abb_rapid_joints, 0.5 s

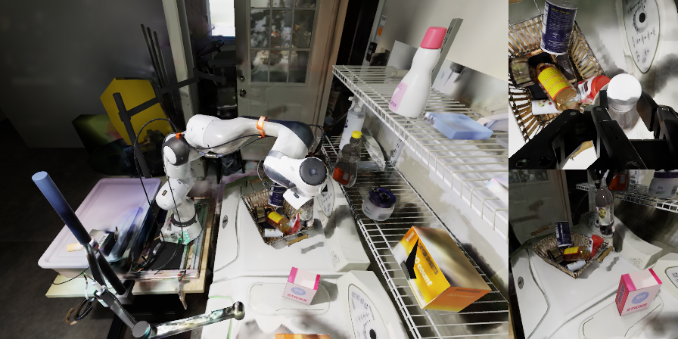R joints -19 13 -20 -78 40 77 61, 554 -199 377, 18 59 -79, 98 -14 12, 30. Camera 333 -837 1004, 3 78 -63, 100 -4 0
MoveAbsJ [-19.4,12.6,-19.9,-78.0,40.1,76.8,61.2], vmax, fine, tool0;
g_MoveTo 30.0;

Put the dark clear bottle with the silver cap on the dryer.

MoveAbsJ [-23.8,23.1,-21.0,-65.3,49.2,78.3,75.6], vmax, fine, tool0;
g_MoveTo 0.6;
